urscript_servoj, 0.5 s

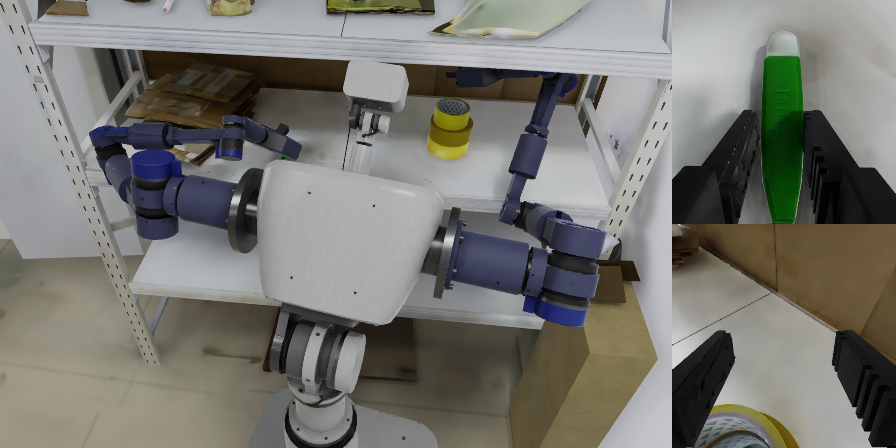R joints 9 95 98 -80 44 91 -43, 846 -105 215, 48 77 -42, 85 -53 -1, 43. L joints -29 41 -14 -135 -42 82 -70, 603 305 35, 67 -18 -72, -25 -97 0, 19. Base. Camera -604 -211 981, 70 22 -69, 30 -96 0
servoj([0.1535, 1.6598, 1.7055, -1.3920, 0.7719, 1.5830, -0.7485]) # right
rq_move(121) # right
servoj([-0.5124, 0.7164, -0.2371, -2.3640, -0.7285, 1.4393, -1.2182]) # left
rq_move(196) # left
set_base([0.000, 0.000, 0.0000])

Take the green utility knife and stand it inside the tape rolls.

rq_move(118) # right
servoj([-0.5842, 0.7323, -0.2841, -2.3615, -0.8212, 1.4818, -1.2061]) # left
rq_move(255) # left
set_base([0.000, 0.000, -0.0004])
